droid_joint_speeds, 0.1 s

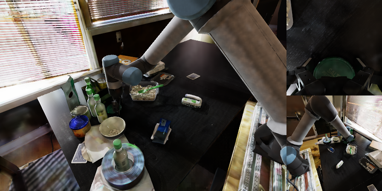R joints -182 -42 91 -139 -90 -216, 678 113 6, 0 0 -100, -56 83 0, 85. Camera 191 499 542, 50 -63 -60, -80 -60 -4

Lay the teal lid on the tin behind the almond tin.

[0.01, 0.00, -0.02, 0.02, 0.00, 0.01, 0.00]
